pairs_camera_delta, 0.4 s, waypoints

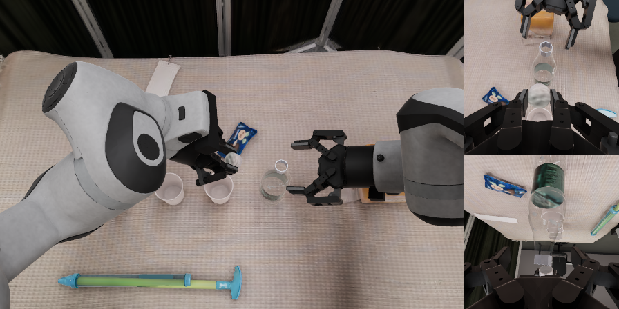R 121 26 678, -83 3 55, -15 95 -28, 81. L -8 9 646, 58 27 77, 8 92 -38, 29. Camera 852, 0 -36 -93

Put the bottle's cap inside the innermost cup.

R: position x=-3 y=-12 z=-29 rotation rx=+9.4 ry=+0.3 rz=-13.8 grip=-1 | L: position x=-41 y=+10 z=+18 rotation rx=+1.6 ry=+16.0 rz=-3.4 grip=-29
